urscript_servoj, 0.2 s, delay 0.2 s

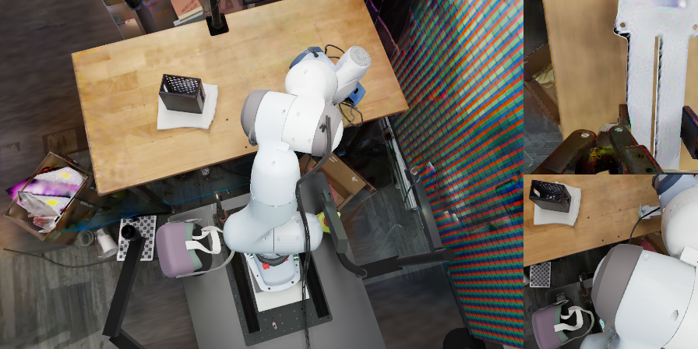R joints -15 24 -23 -126 31 141 33, 431 -306 62, 6 18 -98, 99 -11 4, 42. Camera -120 58 1422, 25 -6 -97, -26 -97 0
servoj([-0.2537, 0.4187, -0.4083, -2.2016, 0.5416, 2.4540, 0.5833])
rq_move(133)

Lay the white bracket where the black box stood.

servoj([-0.2354, 0.5620, -0.3705, -2.0007, 0.5510, 2.3668, 0.6958])
rq_move(250)
